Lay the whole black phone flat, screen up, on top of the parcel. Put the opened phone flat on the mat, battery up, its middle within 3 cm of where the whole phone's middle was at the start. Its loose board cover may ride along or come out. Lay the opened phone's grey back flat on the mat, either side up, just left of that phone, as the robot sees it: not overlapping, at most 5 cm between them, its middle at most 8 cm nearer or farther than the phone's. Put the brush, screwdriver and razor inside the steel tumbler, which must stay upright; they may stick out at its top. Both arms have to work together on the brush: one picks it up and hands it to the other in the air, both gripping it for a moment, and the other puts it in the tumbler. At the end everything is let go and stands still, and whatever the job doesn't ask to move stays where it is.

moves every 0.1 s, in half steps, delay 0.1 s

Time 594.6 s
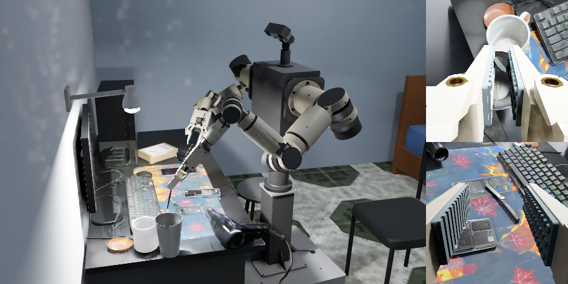C521 R477671695478546414403486518036e483664820 L464659565440579511518500598009e559637572

hold
hold
hold
L492540499501500498492e502516505
L477630500501500492492e504552518
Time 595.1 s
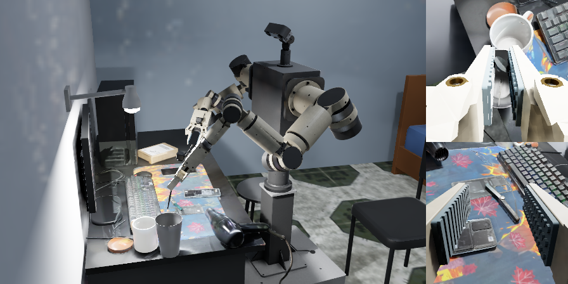C521 R477671695478546414403486518036e483664820 L464661565440580510517500599009e559638572

L477698504498500487492e508574531
L493666508498502489492e510562525
L502574507e507528511
L501514503
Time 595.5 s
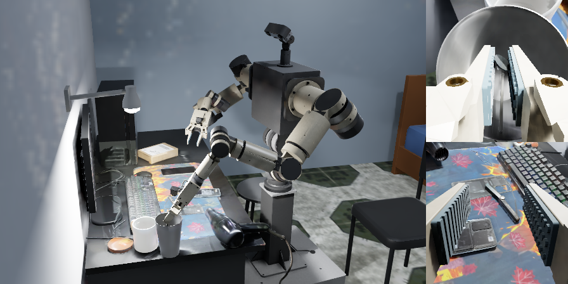C521 R477671695478546414403486518036e483664820 L461691565446583510517500599009e560649576

hold
hold
hold
L500500500500500500540
L500500500500500500540
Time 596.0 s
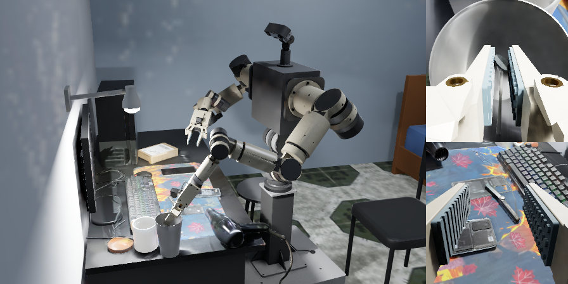C521 R477671695478546414403486518036e483664820 L461692565446584510517500598012e560649576

L500488500500500500537
L500476500500500500518
L500472500
L500472500
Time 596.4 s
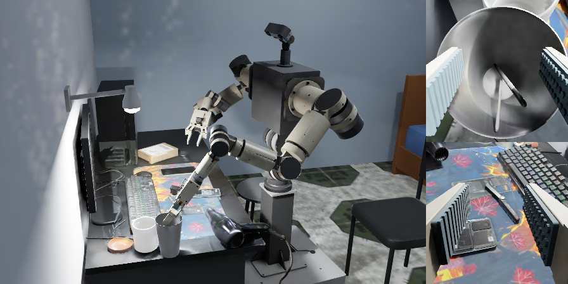C521 R477671695478546414403486518036e483664820 L461689566446584510518500598052e560648576

L500470500
L500470500
L498476499
L499488497
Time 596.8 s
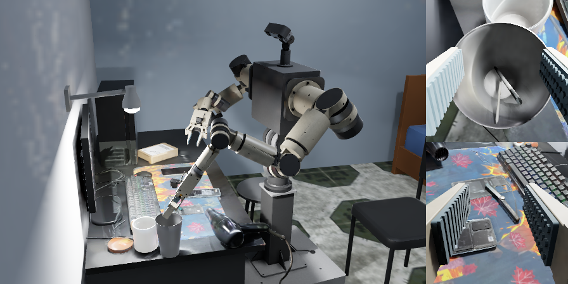C521 R477671695478546414403486518036e483664820 L461683566446584510518500598052e559645575

L501498498
hold
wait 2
L503496537491520497500e494494504
L512488602476558491500e479480510
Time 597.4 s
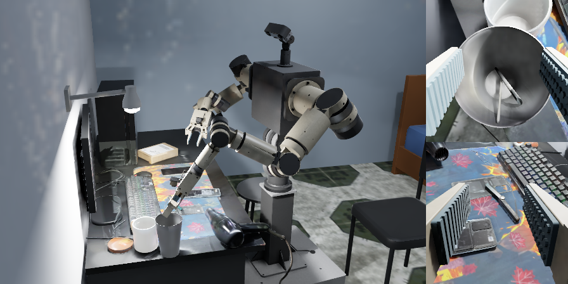C521 R477671695478546414403486518036e483664820 L461682567447584510521501598052e558644575

L517486611474566490500e476476513
L509492552487532495500e487486506
L501498509
hold
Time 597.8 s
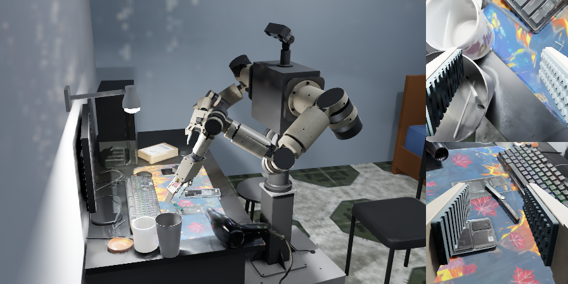C521 R477671695478546414403486518036e483664820 L463681582455588515551512585052e555641577

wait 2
L493520536503508499500e494508511
L482566625509532499500e483526536
L482608719517556500500e473542563
L498618761522564499500e472546577
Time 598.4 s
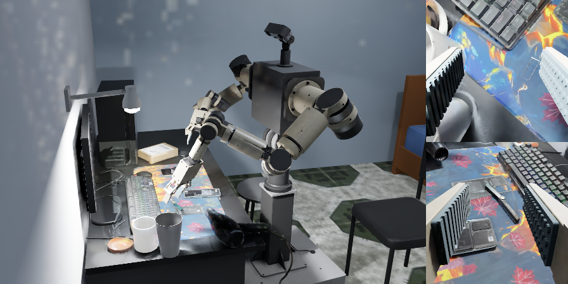C521 R477671695478546414403486518036e483664820 L461690602459587527565508576052e553644582

L515598740521554501500e476540577
L519558658515534501500e488526551
L512522562506514500500e495510519
L502504511
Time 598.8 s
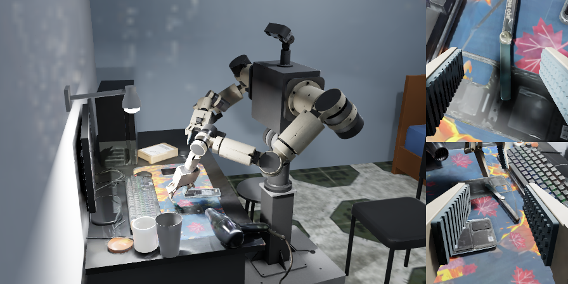C521 R477671695478546414403486518036e483664820 L463707642471582549586500551052e549651595

hold
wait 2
L498522499e502508505
L499566502e506522513
L502574505e507526515
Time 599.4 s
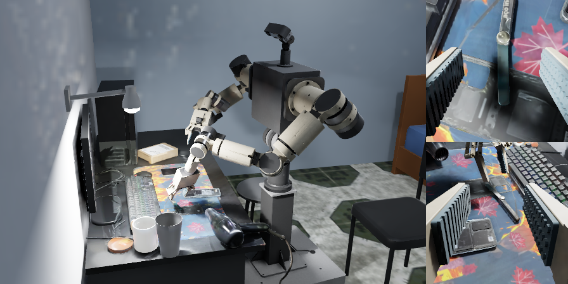C521 R477671695478546414403486518036e483664820 L462711643471582549586500551052e549652596

L503538503e504514508
L501508503
hold
hold
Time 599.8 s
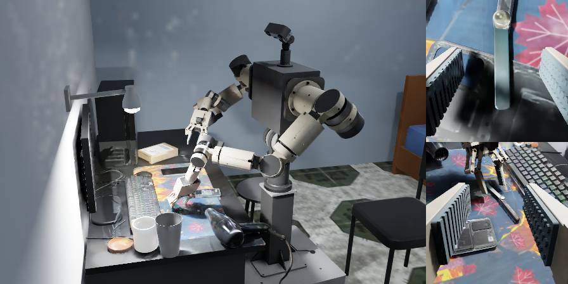C521 R477671695478546414403486518036e483664820 L463718644471582550586500551052e550655597

hold
L500502500500498500460
L500504500500498500460
L500504500500500500466
L500504500500500500486
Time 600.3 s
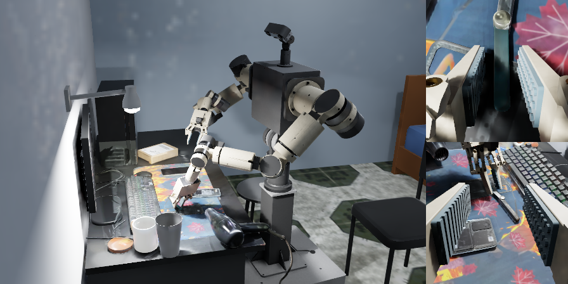C521 R477671695478546414403486518036e483664820 L463719644470582549586500551017e550655597

L500504500
hold
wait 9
L500488500
L500476500
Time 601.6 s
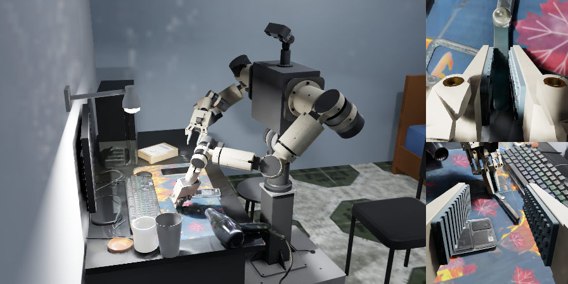C521 R477671695478546414403486518036e483664820 L463719644470582549586500551010e550655597

L500472500
L500472500
L498472499
L498484499
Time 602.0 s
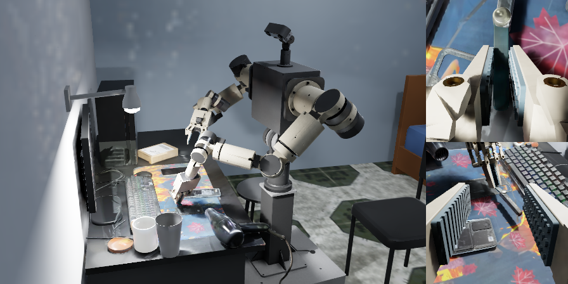C521 R477671695478546414403486518036e483664820 L463713644471582549586500551010e550654596

L500496500
hold
hold
hold
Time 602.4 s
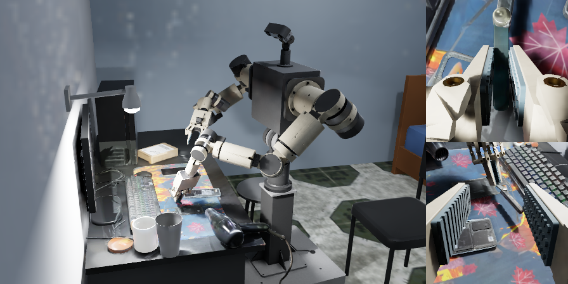C521 R477671695478546414403486518036e483664820 L463712644470582549586500551010e549653596

L499498496497502501500e498498499
L495492483492508505500e496494499
L488484468483514511500e494490498
L483476453475520516500e495486496
L480468439469526521500e494484493
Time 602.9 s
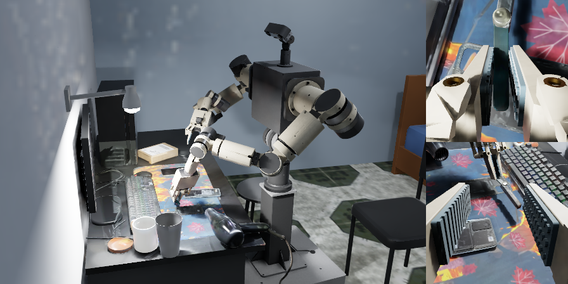C521 R477671695478546414403486518036e483664820 L461710638469585544589510544010e549652596

L476460425462530522500e492480493
L476448415456532522500e492476493
L475438406452534521500e490474492
L475428399450534520500e490472492
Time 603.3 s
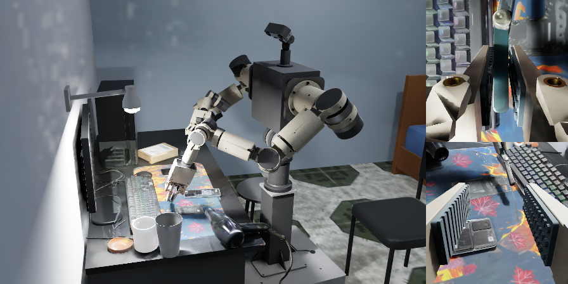C521 R477671695478546414403486518036e483664820 L456700621463590524593534514010e547647594

L477418394446534519500e492472493
L483408389443532515500e492470493
L491402390445528512500e492468493
L496398394446526508500e492468493
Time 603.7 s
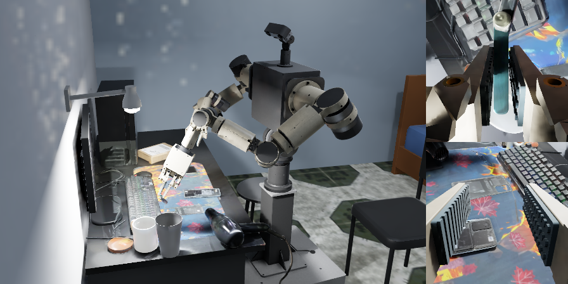C521 R477671695478546414403486518036e483664820 L452682597455589496587543474010e545641593

L502396401448522502500e491466495
L510398408453518500500e493468495
L518402417458516499500e496476494
L520412428460512498500e498478495
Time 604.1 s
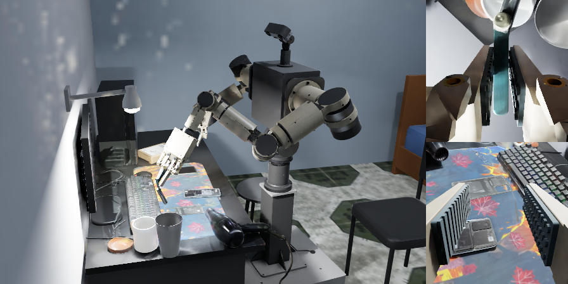C521 R477671695478546414403486518036e483664820 L454660576451582471579529446010e544634592

L519424441467508497500e498480495
L519438454475506497500e497482497
L516454468482504498500e499488497
L509474482490502498500e498492499
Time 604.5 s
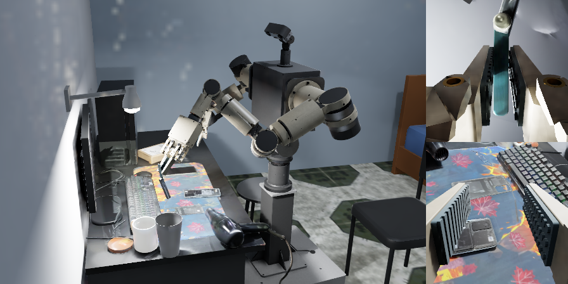C521 R477671695478546414403486518036e483664820 L458645564450575456576513437010e543630591

L502490494e500496500
hold
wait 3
L499510497500496500500e503506499
L495540490499490504500e509524493
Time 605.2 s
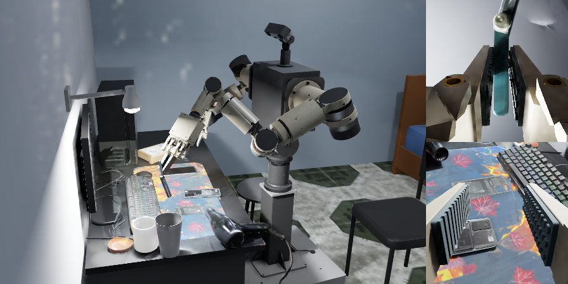C521 R477671695478546414403486518036e483664820 L459644562451574454576511436010e543631590

L494576483497484508500e518550485
L495606483497482508500e526564482
L499626491497484509500e535572481
L506634502498488510500e538574482
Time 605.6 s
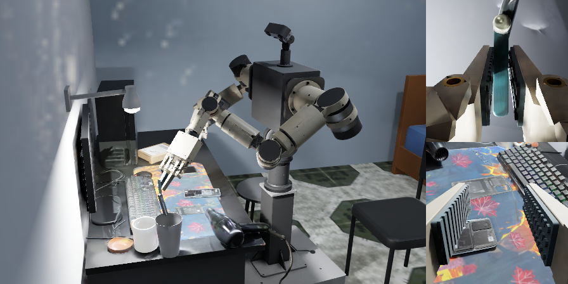C521 R477671695478546414403486518036e483664820 L457661559452570447583516446010e547640588

L510630512500492506500e539564487
L513608516501494504500e531548492
L511568510e521530495
L505526504e509512499
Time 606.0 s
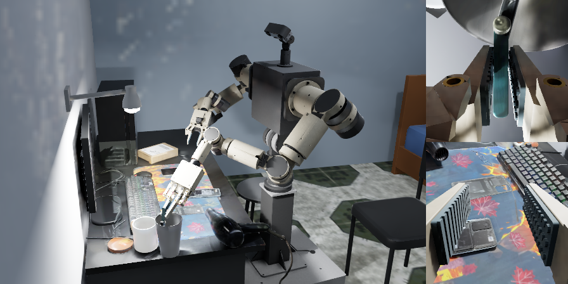C521 R477671695478546414403486518036e483664820 L459685562451567444585520451010e554652585

L502504501
hold
hold
hold
L500500500502500501540
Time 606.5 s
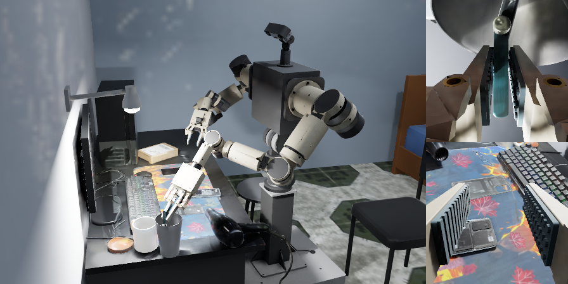C521 R477671695478546414403486518036e483664820 L460687562451567444585520451010e555653585

L500500500502500501540
L500488500500500500540
L500476500500500500536
L497470501500500500523
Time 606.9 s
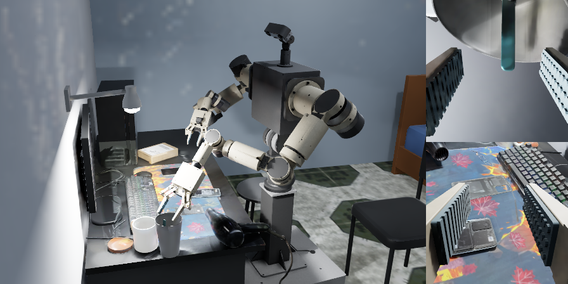C521 R477671695478546414403486518036e483664820 L460685562452567444585520451058e555653585

L497470501500500500512
L500472500
L500472500
L500476500
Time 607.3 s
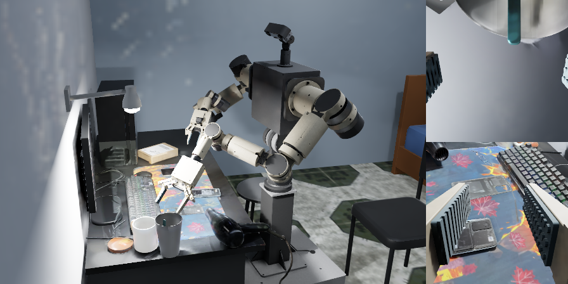C521 R477671695478546414403486518036e483664820 L460679562452567444585520451076e553650585

L499488502
Le500506506
hold
hold
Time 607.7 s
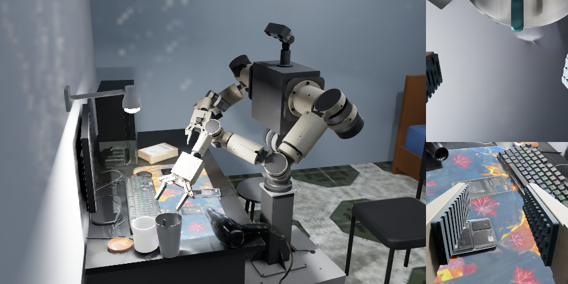C521 R477671695478546414403486518036e483664820 L459677562452567444585520451076e553649585

hold
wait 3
R488502498503504499500e498496495
R458510499504514495500e497496486
R420518503507526492500e500498477
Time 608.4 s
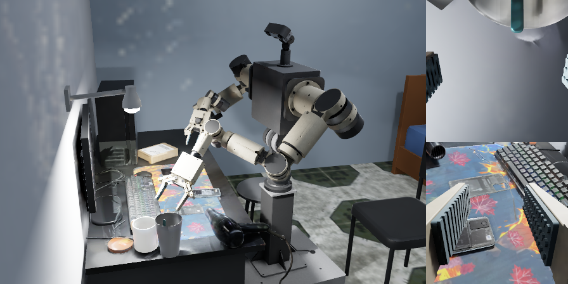C521 R476671695477547415403486519036e483664819 L460677562452567444585520451076e553649585

R390528509511538487500e501500462
R374536518511548481500e503498452
R371544532513554475500e504496448
R380554548515558471500e506494443
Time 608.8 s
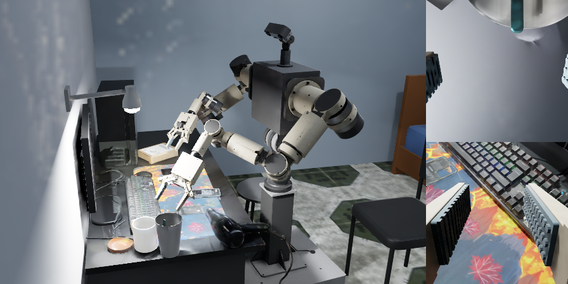C521 R449679699457558431413495549037e483663810 L460677562452567444585520451076e553650585

R400564559516560468500e511494440
R426572569517560464500e512492438
R457574572517558464500e514492443
R483572570519552466500e515492448
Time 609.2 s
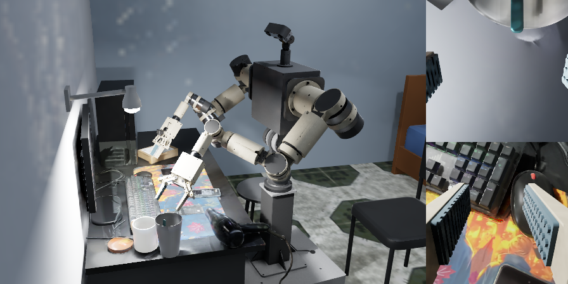C521 R430694713450578463445504583037e486662798 L460677562452567444585520451076e553650585

R505564563518544468500e515492454
R518552556516534474500e514492462
R522538540511524481500e510496474
R513522522507514488500e506496483
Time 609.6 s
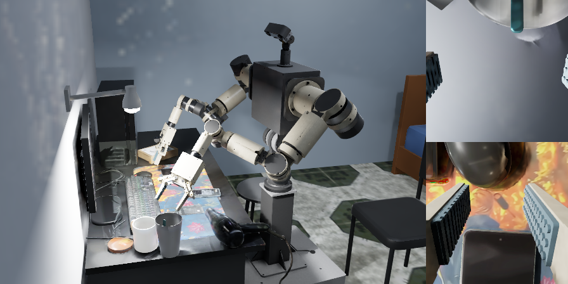C521 R431707727461591488473501596037e488660789 L460677562452567444585520451076e553650585

R506508507504506495500e501496492
hold
hold
hold
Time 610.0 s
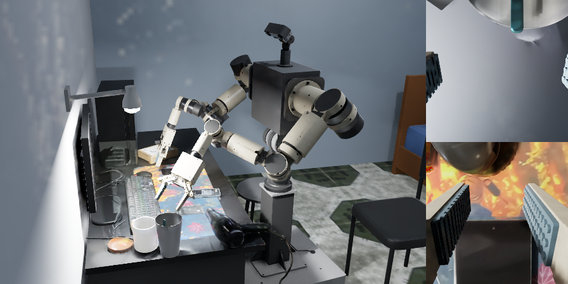C521 R432709728464593492478500597037e489660787 L460677562452567444585520451076e553650585

hold
R501522498e505508504
R503566492500498500500e516524508
R507574494e518526509
R507536498e511514506
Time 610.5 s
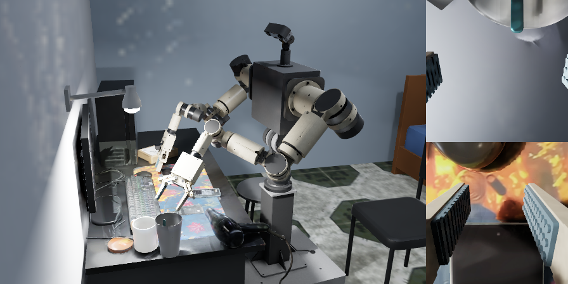C521 R432717727464593491477500597037e491662788 L460677562452567444585520451076e553650585

R502508501
hold
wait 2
R502500501
R506502502
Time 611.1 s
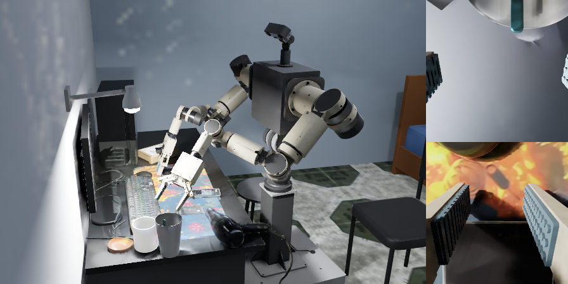C521 R433720727464593491477500597037e492663788 L460677562452567444585520451076e553650585

R516502504
R524500504
R528500506
R527500508
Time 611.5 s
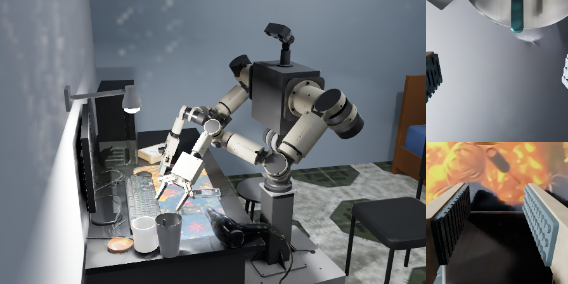C521 R437720728464593491477500597037e493665789 L460677562452567444585520451076e553650585

R527502508
R523502506
R524500504
R526500505
